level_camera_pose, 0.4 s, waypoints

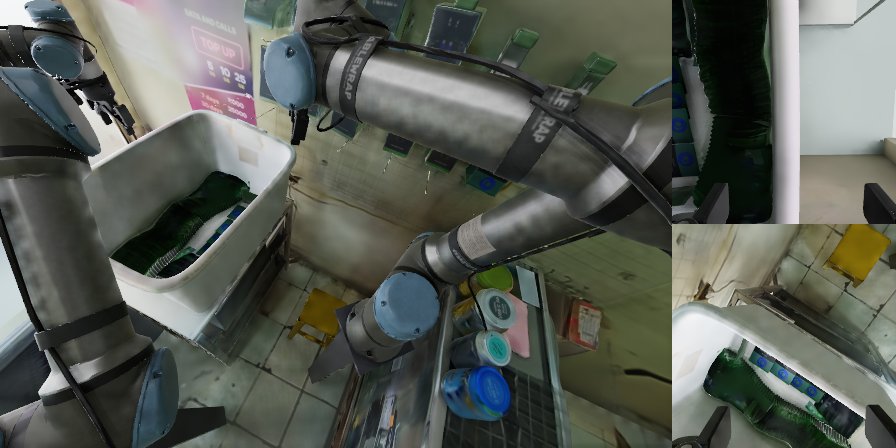R -37 375 555, -12 97 19, 16 21 -97, 88. L -615 602 736, 1 100 0, -92 1 40, 87. Camera 663, 15 80 59, 98 -19 0
R491594389488597519516521403088 L346651434501600500408501540087

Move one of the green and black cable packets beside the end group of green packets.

R502583389485595526559530425088 L346651434501600500408501540088
